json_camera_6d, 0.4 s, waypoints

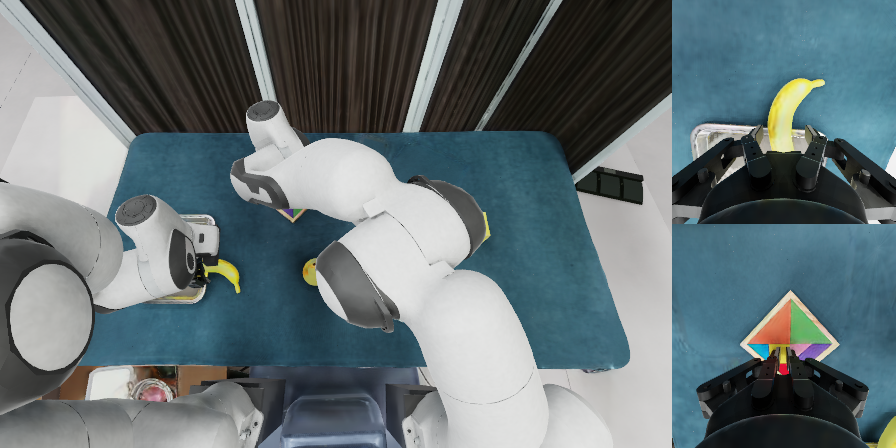R -146 -98 969, 1 41 91, 8 91 -41, 10. L -341 113 858, 1 42 91, 9 90 -42, 65. Camera 869, -1 -41 -91
{"right": {"position": [-0.146, -0.098, 0.969], "rotation": [0.996, -0.081, 0.024, 0.083, 0.907, -0.414], "gripper": 0.010}, "left": {"position": [-0.341, 0.113, 0.858], "rotation": [0.996, -0.083, 0.030, 0.088, 0.903, -0.420], "gripper": 0.065}}

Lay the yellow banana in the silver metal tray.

{"right": {"position": [-0.147, -0.097, 0.973], "rotation": [0.996, -0.080, 0.026, 0.084, 0.907, -0.413], "gripper": 0.011}, "left": {"position": [-0.342, 0.110, 0.865], "rotation": [0.997, -0.075, 0.026, 0.079, 0.909, -0.409], "gripper": 0.052}}
